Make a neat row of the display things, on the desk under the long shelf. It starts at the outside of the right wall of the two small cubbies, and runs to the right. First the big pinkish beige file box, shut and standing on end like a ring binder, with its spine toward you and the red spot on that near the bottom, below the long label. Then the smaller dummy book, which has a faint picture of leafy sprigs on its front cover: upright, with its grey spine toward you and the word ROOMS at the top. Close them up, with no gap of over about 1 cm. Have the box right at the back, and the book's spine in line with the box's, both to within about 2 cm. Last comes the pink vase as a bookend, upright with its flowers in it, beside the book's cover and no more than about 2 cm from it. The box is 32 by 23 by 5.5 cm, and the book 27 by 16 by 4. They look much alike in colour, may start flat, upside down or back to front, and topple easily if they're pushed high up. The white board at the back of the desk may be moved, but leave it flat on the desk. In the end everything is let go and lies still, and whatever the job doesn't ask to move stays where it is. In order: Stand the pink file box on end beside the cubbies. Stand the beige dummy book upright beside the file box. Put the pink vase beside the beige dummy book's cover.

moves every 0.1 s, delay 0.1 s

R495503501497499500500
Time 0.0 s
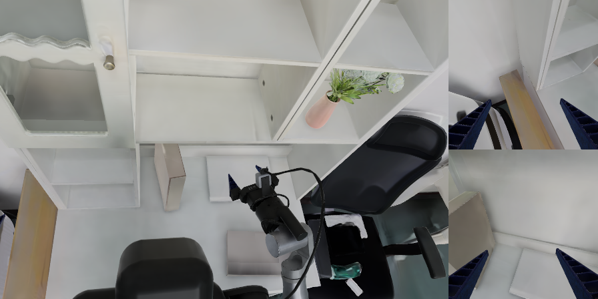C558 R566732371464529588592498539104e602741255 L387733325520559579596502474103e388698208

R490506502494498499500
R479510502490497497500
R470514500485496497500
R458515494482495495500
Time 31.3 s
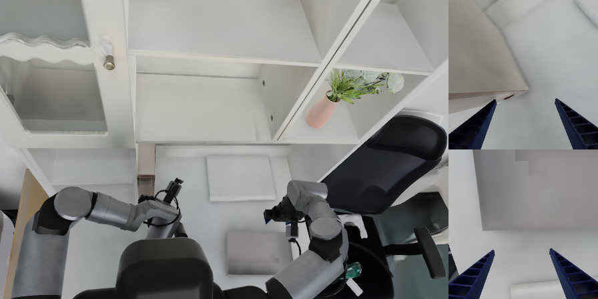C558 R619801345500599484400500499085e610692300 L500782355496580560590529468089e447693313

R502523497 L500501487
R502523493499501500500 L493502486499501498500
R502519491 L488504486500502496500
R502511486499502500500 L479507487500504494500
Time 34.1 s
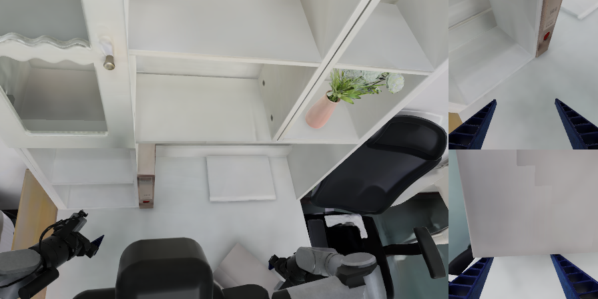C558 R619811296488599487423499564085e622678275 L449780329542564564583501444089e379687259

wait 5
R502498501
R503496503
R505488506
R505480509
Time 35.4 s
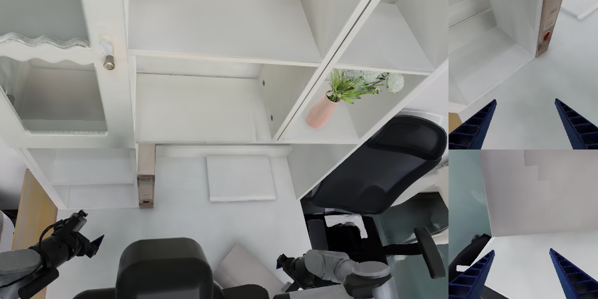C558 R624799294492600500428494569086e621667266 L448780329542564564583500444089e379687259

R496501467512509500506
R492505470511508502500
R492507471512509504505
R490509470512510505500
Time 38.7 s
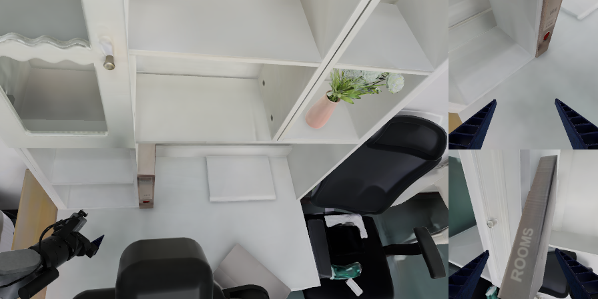C558 R592812267492541591496409541101e608727230 L449780329542564564583500444089e379687259

R497501524500499501500
R497500522
R497500518
R498500510500500500460
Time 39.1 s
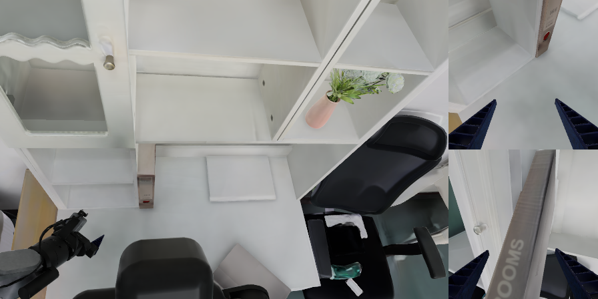C558 R592812276491541591496409541101e610726233 L449780329542564564583500444089e379687259

R499500503500500500460
R500501500500500500473
R499501500500500500492
hold
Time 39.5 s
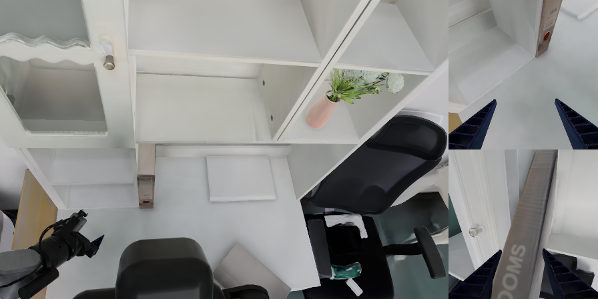C558 R592812277491541591496409540063e611726234 L449780329542564564583500444089e379687259

hold
hold
R500492500500500500460
R500483500500500500460
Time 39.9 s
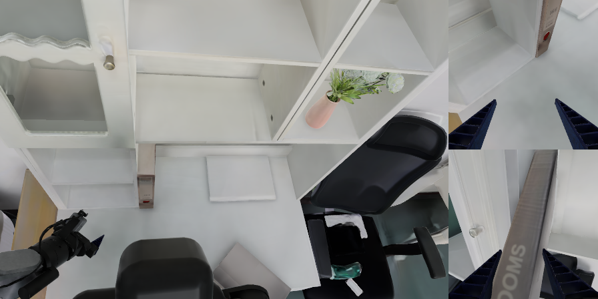C558 R591811277491540591496408540061e612724234 L449780329542564564583500444089e379687259

R501475498500500500460
R499471497499500501460
R500469497499500501460
R500469497499500500460e511472498
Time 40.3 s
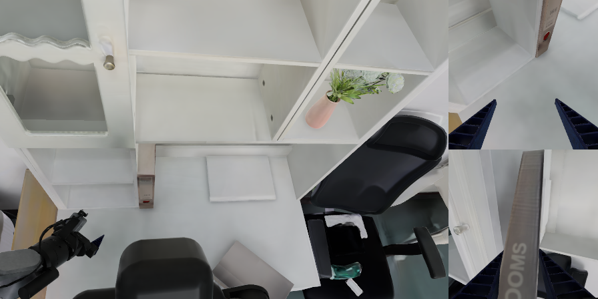C558 R591799278491539591496408539046e616716235 L449780329542564564583500444089e379687259

R500470497499500500460e510472497
R500470497499501500460
R500474498499501500460
R500478498499500501464
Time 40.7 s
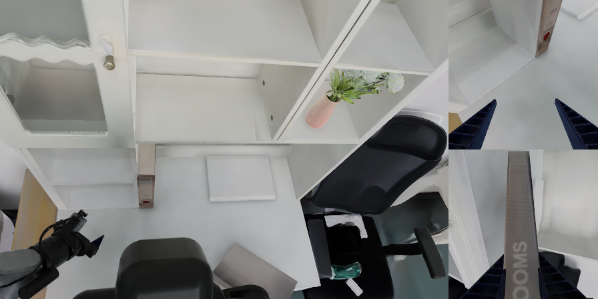C558 R591787277492541591496409541037e620707236 L449780329542564564583500444089e379687259

R500486499501500501464
R500495499501500500464
R500498499
R500498500
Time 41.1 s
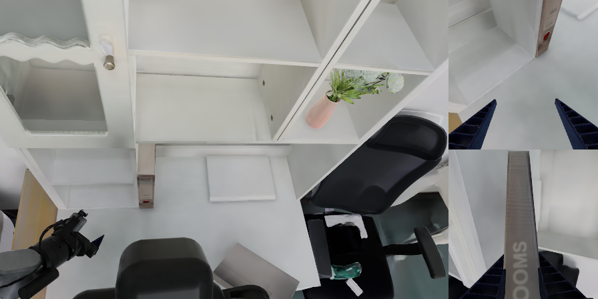C558 R591784277491540591497409540037e621704237 L449780329542564564583500444089e379687259

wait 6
R496499506500499498490
R492499513501498497490
R484499528503497494490
R477498539504496491490
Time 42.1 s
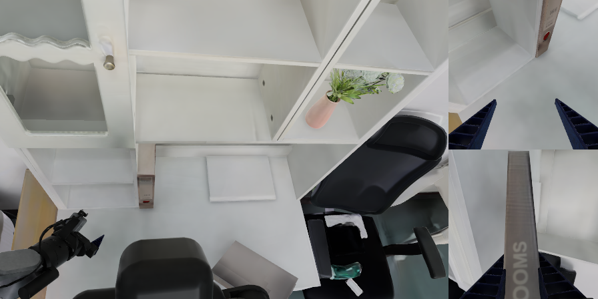C558 R588784282491540591489409539037e621705238 L449780329542564564583500444089e379687259

R470496548505495490490
R466495553506494489490
R463493557506494489490
R463492557505494488490
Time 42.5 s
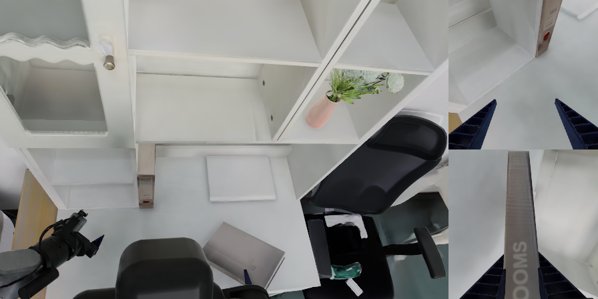C558 R575783302490536593469410531037e621711242 L449780329542564564583500444089e379687259

R462489556504493488490
R461488556504493488490e492523511
R460486556504493487490e490526513
R461486555504493487490
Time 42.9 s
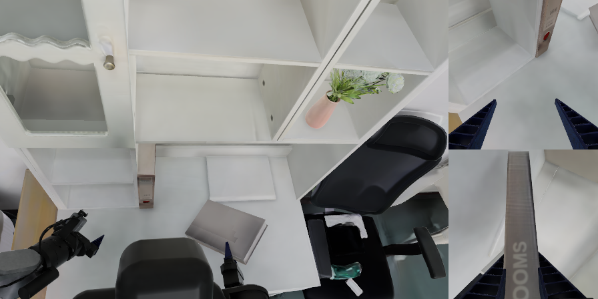C558 R560780324488535593447419524037e618720249 L449780329542564564583500444089e379687259

R459483554503492487490
R458482553502491486490
R456479551502491485490
R455478549501491484490
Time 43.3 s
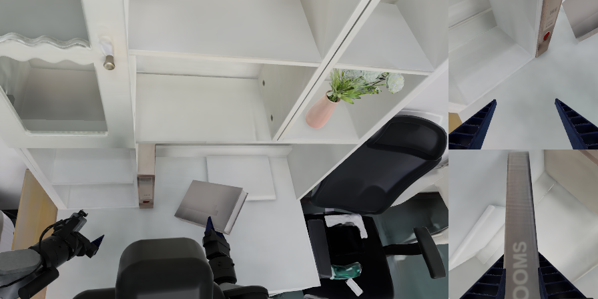C558 R544775345485538591426435515037e611730261 L449780329542564564583500444089e379687259

R458478541500492485490
R462478535499492486490
R466483525497493487490e479486570
R469483519497493487490e477469580
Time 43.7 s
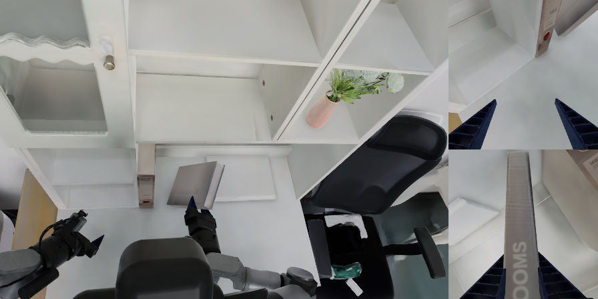C558 R529769359486546588412453510037e601732283 L449780329542564564583500444089e379687259

R468485512496491484490
R467486508495491483490
R464489502493490483490
R463492499492489482490
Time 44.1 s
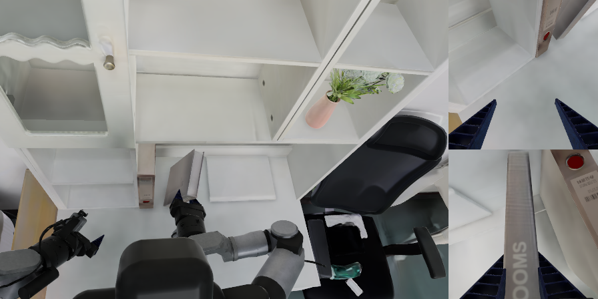C558 R517767361489559580403478503037e588717310 L449780329542564564583500444089e379687259

R465496497493490484490e450452538
R467498496493491486490
R475501496495494490490
R480500498497496494490
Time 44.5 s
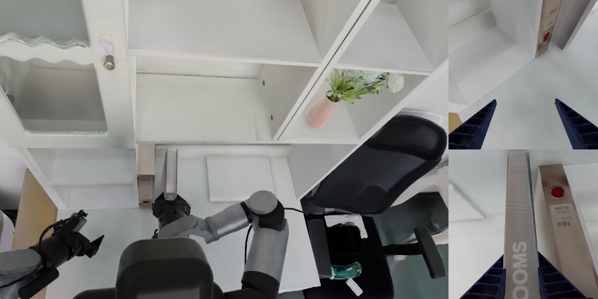C558 R505767358492569572400497492037e571702323 L449780329542564564583500444089e379687259

R491501499498498497490e485485505
R495497502
R499499501
hold
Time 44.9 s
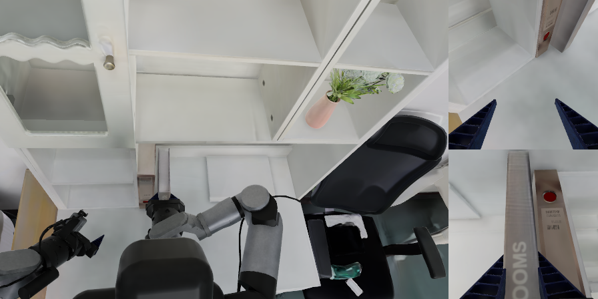C558 R503767358493571570400500490037e566699324 L449780329542564564583500444089e379687259

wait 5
R500502501
R500505500
R500506500e492489502
R500508499e489485503
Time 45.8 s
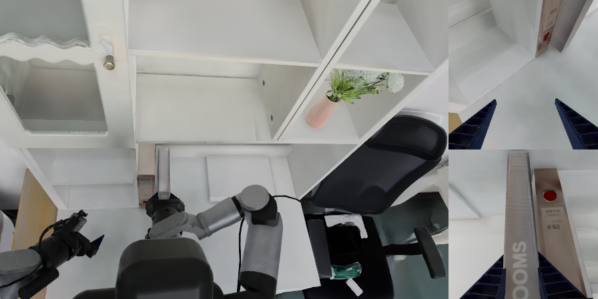C558 R503769358493571570400499491037e566698325 L449780329542564564583500444089e379687259

R500505501
R500507499
R499506499e490491502
R500507499e488487502
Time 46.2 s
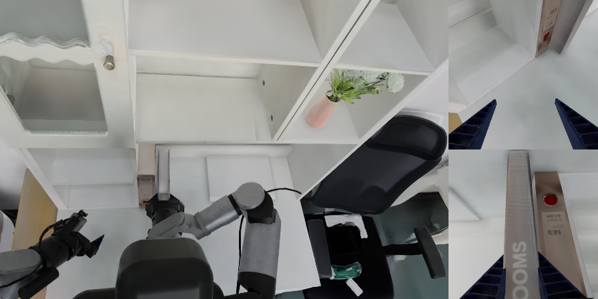C558 R503771358493571570400499491037e563694325 L449780329542564564583500444089e379687259

R500506500
R500500500
R500500500
hold
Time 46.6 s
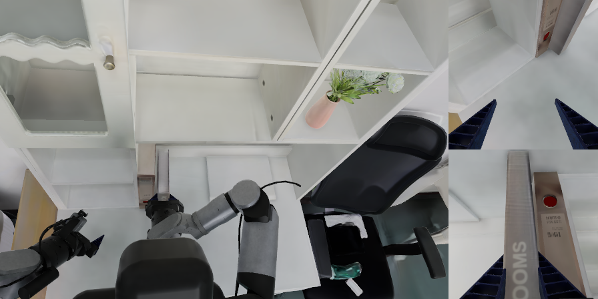C558 R502771359493571571400500490037e560692326 L449780329542564564583500444089e379687259

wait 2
R498501499
R496501499
R494501498
R494501498e488493500
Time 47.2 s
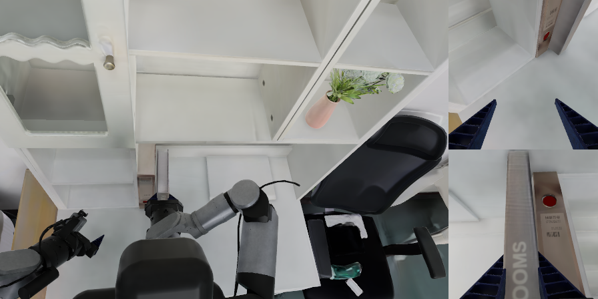C558 R501771359493571571400500491037e559691326 L449780329542564564583500444089e379687259

R494501498e487492500
R494501498
R494501499
R494501499
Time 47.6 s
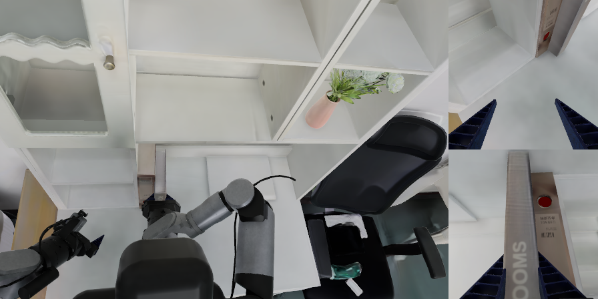C558 R499771359493571570400500491037e556690326 L449780329542564564583500444089e379687259

R493501498
R500500500500500500490
hold
hold
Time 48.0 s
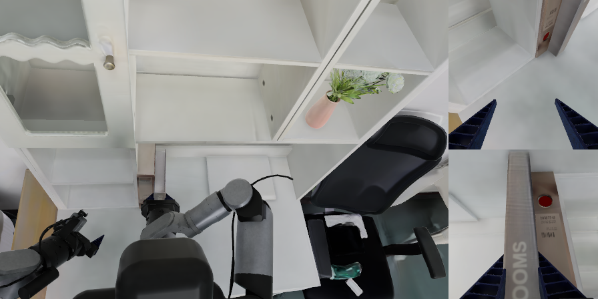C558 R499771359494571571400500492037e555690326 L449780329542564564583500444089e379687259

hold
hold
R499500500500500500537
R499500500500500500537
R499500500500500500531
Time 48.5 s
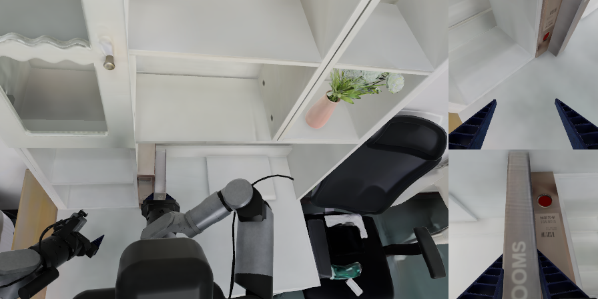C558 R499771359494571571400500491061e555690326 L449780329542564564583500444089e379687259

R500500500500500500511
hold
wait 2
R501500495
R501500489
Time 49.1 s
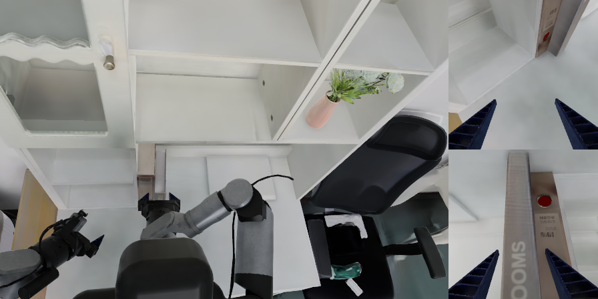C558 R499771358494570571400500492072e555690326 L449780329542564564583500444089e379687259

R502501478
R503502471
R506509473499497501500e498505500
R510515479498494503500e511507500
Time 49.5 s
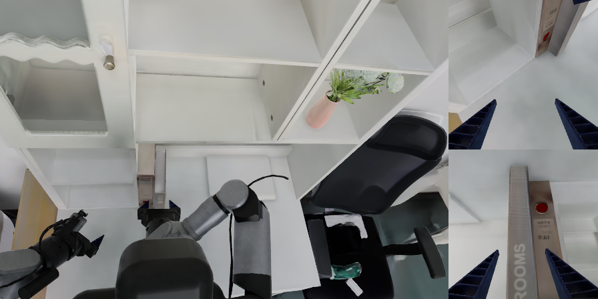C558 R500771349492570571401499490072e555692326 L449780329542564564583500444089e379687259

R516523491497492505500
R519529499497490507500
R522532503497490507500e560518490
R522533502496490506500e563520484
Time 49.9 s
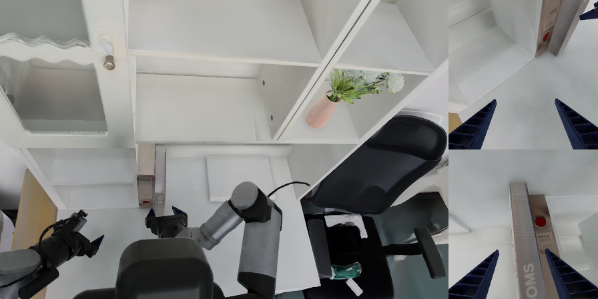C558 R504781348473570566404488474072e568695324 L449780329542564564583500444089e379687259

R519525503496494504500
R513516504498496503500
R505507508e521509490
R505505512e517510491
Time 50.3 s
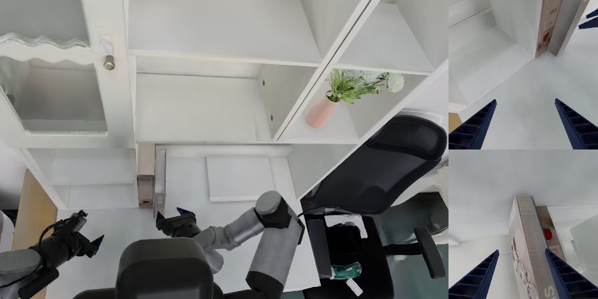C558 R509788350464570562407483466072e582699320 L449780329542564564583500444089e379687259

R501501516
R500501518
R500501519
R500499520
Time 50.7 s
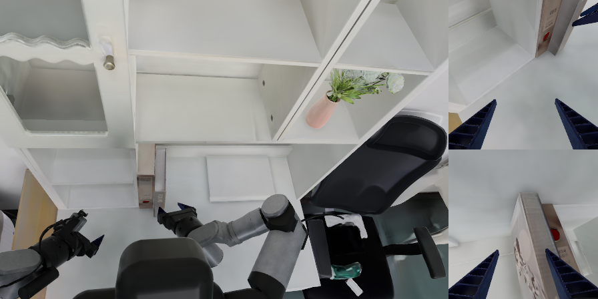C558 R509788357464571561407482467072e585700319 L449780329542564564583500444089e379687259

R500499518e502500499
R500499516e502501499
R501501511
R502501507
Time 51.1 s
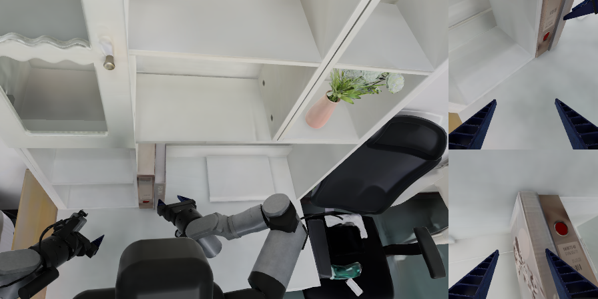C558 R508788363465570562407482467072e585699319 L449780329542564564583500444089e379687259

R501501504
hold
hold
hold
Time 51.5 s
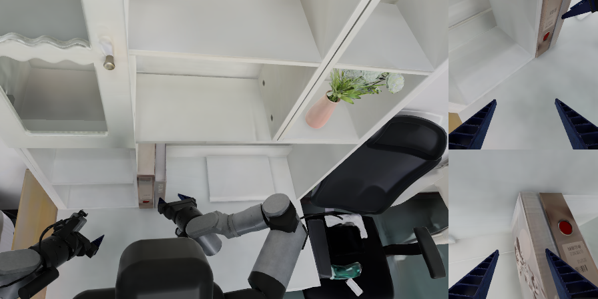C558 R508788364465570562407482467072e586699319 L449780329542564564583500444089e379687259

hold
R501500496
R501499492
R510493488500500503500
R520487487500501506500
R535477491500501508500
